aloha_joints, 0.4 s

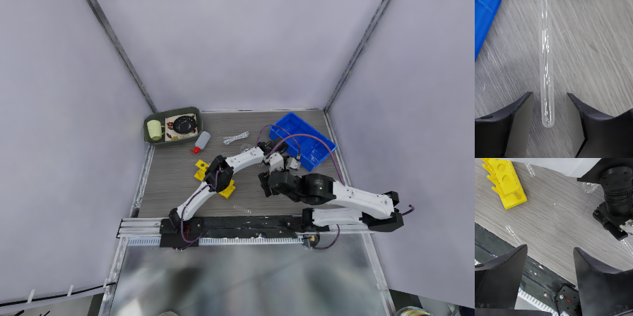R joints 75 55 66 -60 33 32, 129 -106 257, 66 40 -64, 52 -86 0, 59. L joints -56 147 129 -40 35 51, 272 -229 42, -23 -68 -70, -91 41 -10, 40. Camera -165 6 966, 50 2 -87, -1 -100 -3
[-0.976, 2.569, 2.251, -0.696, 0.603, 0.882, 0.46, 1.315, 0.968, 1.157, -1.054, 0.571, 0.563, 0.68]

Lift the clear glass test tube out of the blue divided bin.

[-0.979, 2.601, 2.235, -0.637, 0.593, 0.861, 0.45, 1.315, 0.968, 1.157, -1.054, 0.571, 0.563, 0.67]
